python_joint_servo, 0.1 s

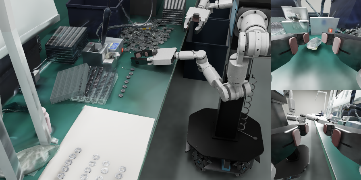R joints 85 -43 86 79 -49 83 -106, 319 -301 132, 18 97 -14, 98 -18 0, 69. L joints -86 -106 156 -81 82 60 -77, 666 -10 39, 96 -13 -24, -14 -99 -2, 43. Torso joints 190. Base. Camera 282 1896 1165, 16 -80 -58, -98 -19 0
right.servo_j([1.481, -0.757, 1.501, 1.379, -0.850, 1.455, -1.859])
right.gripper.move(0.069)
left.servo_j([-1.501, -1.858, 2.722, -1.410, 1.430, 1.046, -1.348])
left.gripper.move(0.043)
torso.move(0.190)
base.move(0.000, 0.000, 0.000)

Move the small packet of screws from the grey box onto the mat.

left.servo_j([-1.482, -1.866, 2.696, -1.399, 1.460, 1.018, -1.352])
left.gripper.move(0.042)
